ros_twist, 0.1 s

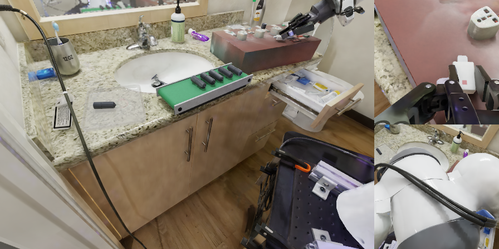R 566 311 118, -29 71 -64, 92 38 2, 23. Camera -309 314 354, 65 30 -70, 45 -89 4

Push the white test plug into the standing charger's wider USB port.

twist: {linear: {x: 0.010, y: 0.007, z: 0.050}, angular: {x: -0.04, y: -0.54, z: 0.47}}
gripper: {position: 0.000}
